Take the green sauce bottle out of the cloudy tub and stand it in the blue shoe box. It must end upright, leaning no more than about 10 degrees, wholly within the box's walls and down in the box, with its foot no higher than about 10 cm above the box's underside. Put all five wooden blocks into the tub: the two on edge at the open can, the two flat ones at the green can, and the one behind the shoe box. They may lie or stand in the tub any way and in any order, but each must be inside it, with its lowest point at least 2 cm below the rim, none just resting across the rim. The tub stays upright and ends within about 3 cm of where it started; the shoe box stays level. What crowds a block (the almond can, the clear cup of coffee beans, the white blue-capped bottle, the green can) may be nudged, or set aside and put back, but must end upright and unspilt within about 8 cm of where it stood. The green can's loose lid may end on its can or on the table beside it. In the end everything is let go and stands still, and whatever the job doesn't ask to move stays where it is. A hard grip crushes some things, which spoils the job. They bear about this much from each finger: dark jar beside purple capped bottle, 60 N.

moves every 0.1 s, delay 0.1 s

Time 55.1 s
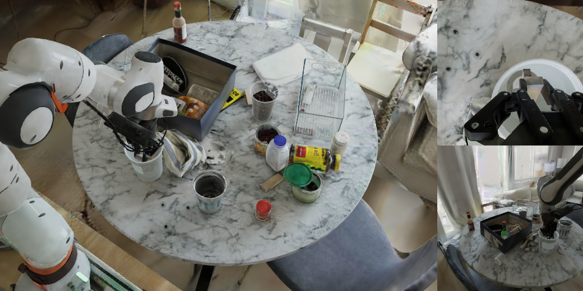C555 R444790443484596476416500554025e405650380

R499498499
R500497500
R500498500
hold
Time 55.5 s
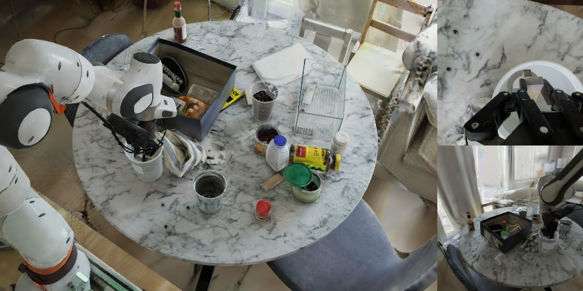C555 R444790443485596477416500554025e404649379

hold
hold
hold
R499501500500500500514
R499501500500500500507
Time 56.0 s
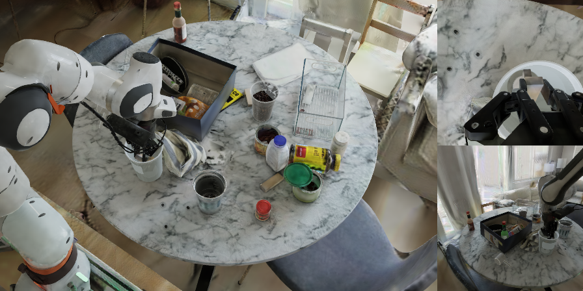C555 R444789443485596477416500554025e404649379

R499500500500500500507
R500500501
hold
hold
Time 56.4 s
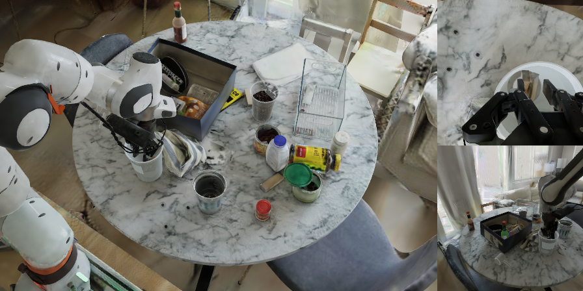C555 R443790443485596477416500554032e404649379

hold
hold
hold
hold
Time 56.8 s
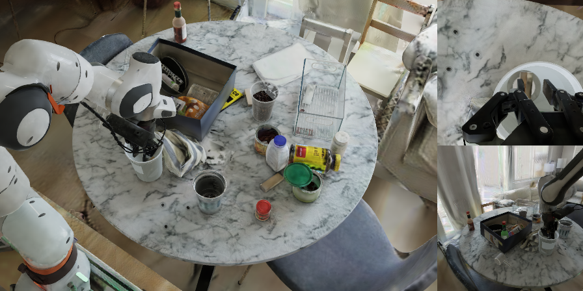C555 R443790443485596477416500554032e404649379

R501488501
R501475502
R514462507501497500500
R526452510501494501500
R550460516503487501500
